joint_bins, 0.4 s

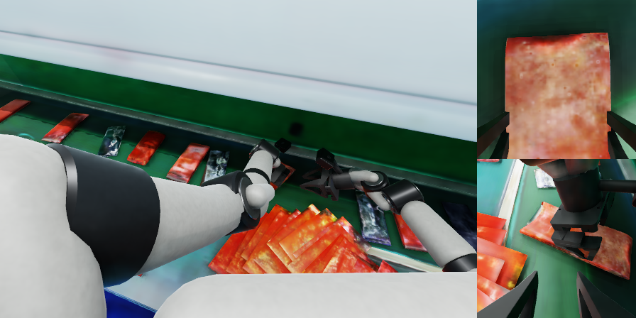R joints 10 39 -3 -110 1 6 -59, 506 -143 111, 35 77 -54, 93 -35 11, 35. L joints -19 -33 12 -41 -61 32 -33, 614 -71 16, 35 -35 -87, -69 -72 1, 78. Torso joints 652. Base. Camera 65 60 666, 70 0 -72, -1 -100 0

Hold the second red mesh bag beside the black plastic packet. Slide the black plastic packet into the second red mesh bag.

128 128 128 127 128 128 128 101 126 132 122 130 138 128 129 106 128 128 128 128
